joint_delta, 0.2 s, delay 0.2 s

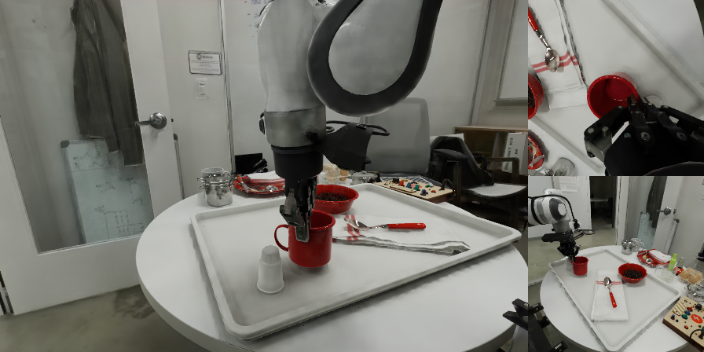R joints 39 18 -9 -135 -15 152 8, 454 237 94, 9 -15 -98, -58 80 -17, 6. Camera 124 483 300, 86 -45 -25, -47 -88 -3

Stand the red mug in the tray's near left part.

R514517482494475528530494
